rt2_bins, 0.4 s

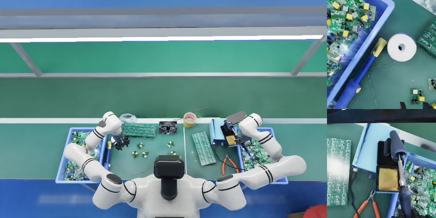R 298 -413 212, 14 -20 -97, 29 -93 23, 19. L 295 266 143, 0 0 -100, 57 -82 0, 33. Camera -149 9 1279, 53 2 -85, 1 -100 -1

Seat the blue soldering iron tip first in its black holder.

0 141 130 129 124 145 127 255 128 128 128 128 128 128 114
